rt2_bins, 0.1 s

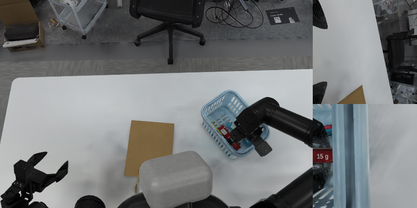R 357 -316 31, 0 0 -100, -56 83 0, 41. L 265 435 189, 75 -33 -57, -39 -92 3, 92. Camera 23 32 1295, 38 1 -92, -2 -100 -1

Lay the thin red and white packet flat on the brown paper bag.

0 128 127 127 128 128 127 146 128 128 128 128 128 128 0
